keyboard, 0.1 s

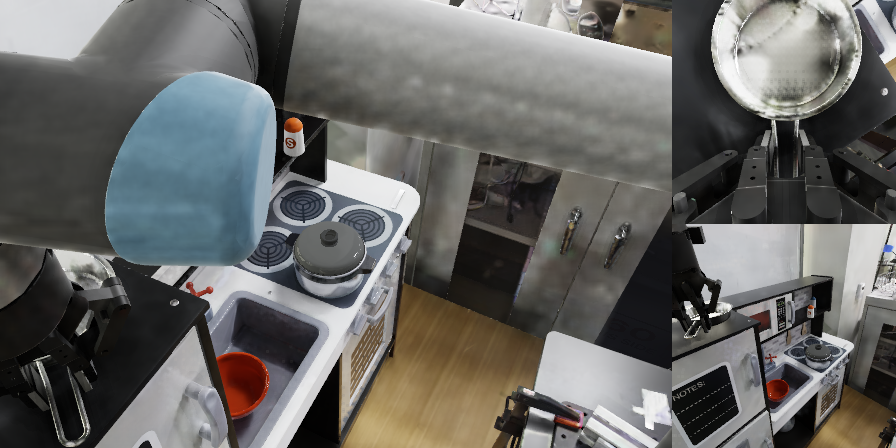R -204 377 226, -8 99 14, 86 0 51, 22. Camera 772, 0 70 72, 100 0 0

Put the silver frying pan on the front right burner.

> d1 r3 x21
